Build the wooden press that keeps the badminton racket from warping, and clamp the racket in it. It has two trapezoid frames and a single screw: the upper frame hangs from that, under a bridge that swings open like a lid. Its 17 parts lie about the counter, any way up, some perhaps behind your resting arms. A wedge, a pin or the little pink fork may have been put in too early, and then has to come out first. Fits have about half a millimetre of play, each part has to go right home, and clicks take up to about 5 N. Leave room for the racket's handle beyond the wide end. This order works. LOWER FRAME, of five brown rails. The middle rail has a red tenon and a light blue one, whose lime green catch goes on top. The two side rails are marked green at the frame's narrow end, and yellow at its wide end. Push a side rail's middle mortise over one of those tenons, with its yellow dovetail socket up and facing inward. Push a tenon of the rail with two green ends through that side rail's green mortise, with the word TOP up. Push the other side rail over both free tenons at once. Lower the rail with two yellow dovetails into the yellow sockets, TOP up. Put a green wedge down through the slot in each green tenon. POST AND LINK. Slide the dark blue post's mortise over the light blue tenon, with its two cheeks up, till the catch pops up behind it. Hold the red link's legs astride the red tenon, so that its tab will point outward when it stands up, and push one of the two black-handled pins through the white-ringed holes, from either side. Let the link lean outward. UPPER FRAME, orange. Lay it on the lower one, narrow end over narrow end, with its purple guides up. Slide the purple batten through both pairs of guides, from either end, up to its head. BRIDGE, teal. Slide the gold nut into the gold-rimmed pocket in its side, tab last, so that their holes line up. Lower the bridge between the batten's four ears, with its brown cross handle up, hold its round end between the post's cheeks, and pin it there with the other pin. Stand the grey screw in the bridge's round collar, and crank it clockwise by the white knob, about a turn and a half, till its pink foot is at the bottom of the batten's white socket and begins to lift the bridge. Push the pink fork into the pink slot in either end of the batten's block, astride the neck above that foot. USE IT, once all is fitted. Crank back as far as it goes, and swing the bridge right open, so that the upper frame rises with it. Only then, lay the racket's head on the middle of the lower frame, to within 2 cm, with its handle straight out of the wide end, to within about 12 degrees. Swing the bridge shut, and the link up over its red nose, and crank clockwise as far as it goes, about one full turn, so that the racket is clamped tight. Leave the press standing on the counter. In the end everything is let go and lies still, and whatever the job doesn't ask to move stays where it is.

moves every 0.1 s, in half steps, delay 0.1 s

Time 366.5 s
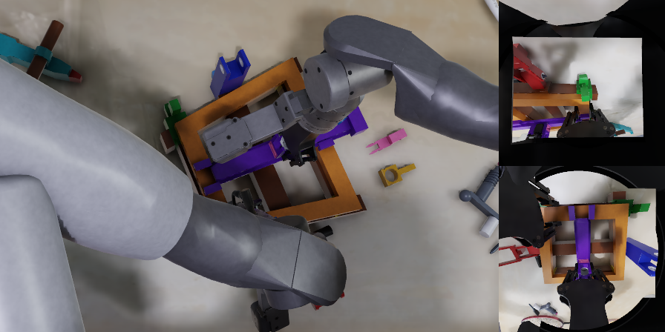C574 R547697305498600498460501591026e614597275 L526702282487594532407500462026e474591273

R493500495
R493500495
R493500495
R496500496
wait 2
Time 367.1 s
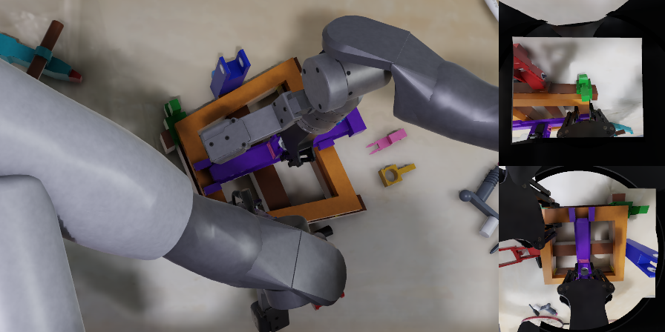C574 R546697305497600498459501591026e614598275 L526702282487594532407500462026e474591273

hold
R493500495
R489502493
R487502493500502500490
R489502493
R489500493
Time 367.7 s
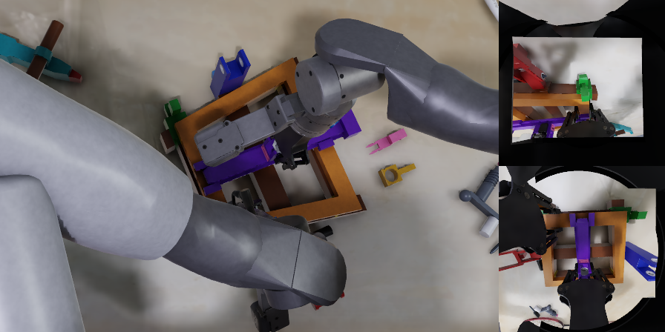C574 R544697304497600498460501592026e613598275 L526702282487594532407500462026e474591273

R487500493
R487500493
R489500495
R491502495
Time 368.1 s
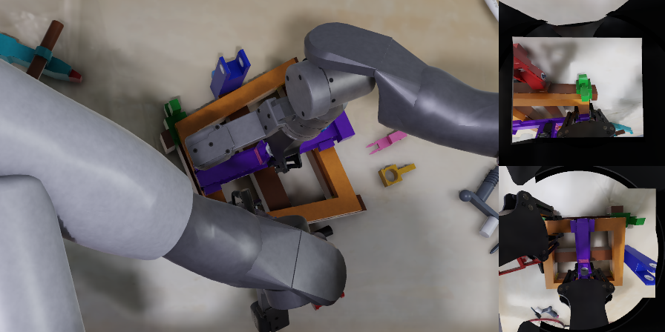C574 R541697302497600498460501592026e611598275 L526702282487594532407500462026e474591273

R491502495
R489500495
R492500497
R496500496
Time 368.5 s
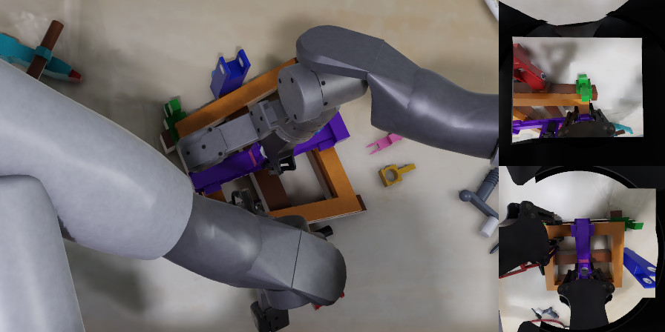C574 R539697302497600498460501592026e609599276 L526702282487594532407500462026e474591273

R498500496
R498500496
R498500496
R498500496
R498500496
R498500496
R498500496
R498500496
R498500496
R498500496
R498500496
R498500496
R496500496 L496500498
R491500495 L492498497500498500490
R494500497 L494498497
hold
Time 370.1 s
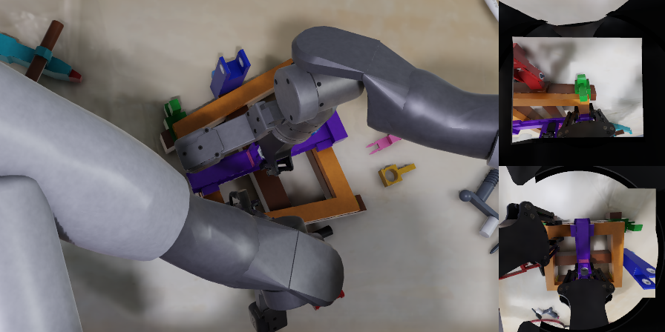C574 R539697301497600498460501592026e609599276 L525702282486594532408500462026e474590273

hold
hold
R500500498498498500515
R500500498498498500515
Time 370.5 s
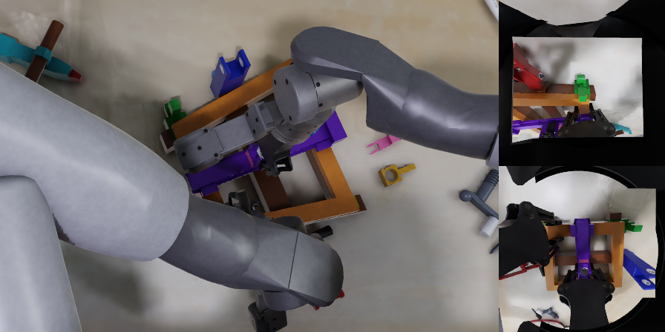C574 R538697301497600498460501592027e608599276 L525702281486594532408500461026e474590273

R502502502500500498512
R506502503
R506502501
R504502502
